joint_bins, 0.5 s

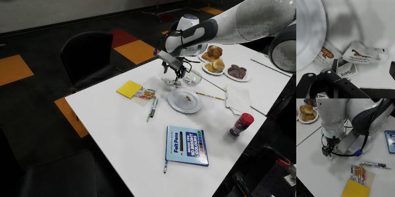R joints 10 60 -19 -73 24 134 63, 760 -48 46, 8 1 -100, 98 18 8, 84. Camera 256 525 603, 54 -45 -71, -57 -82 9

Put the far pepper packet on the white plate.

127 133 129 130 130 129 123 246
